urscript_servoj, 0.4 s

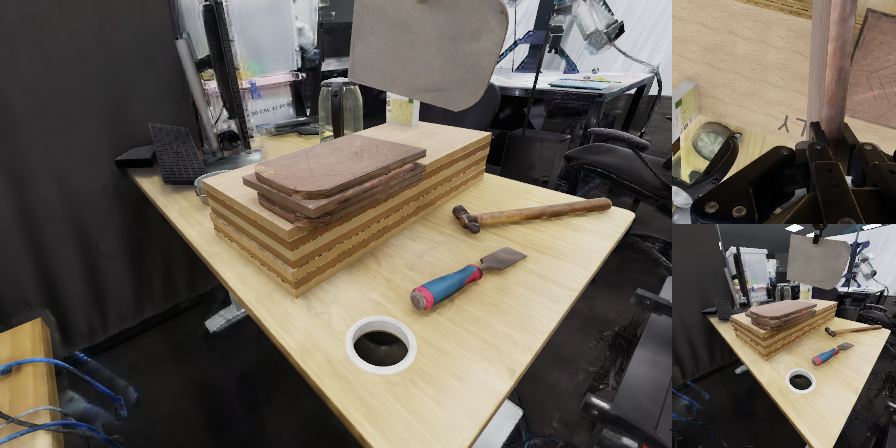R joints 11 -13 -3 -118 -12 121 -6, 557 41 413, 30 -12 -95, -28 94 -21, 15. Camera 164 513 357, 70 -51 -50, -61 -79 -4
servoj([0.1975, -0.2308, -0.0518, -2.0652, -0.2030, 2.1062, -0.1009])
rq_move(211)

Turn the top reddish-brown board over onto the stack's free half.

servoj([0.1419, -0.1128, -0.1533, -1.9180, 0.0885, 2.0053, -0.0765])
rq_move(255)
